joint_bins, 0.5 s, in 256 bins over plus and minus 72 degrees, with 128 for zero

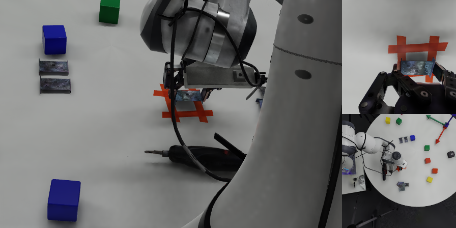R joints -3 29 -6 -127 10 163 -17, 560 -106 21, 11 -2 -99, 2 100 -2, 64. Camera -121 205 701, 65 -27 -71, -19 -96 20

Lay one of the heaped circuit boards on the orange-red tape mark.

129 128 128 129 128 127 128 72
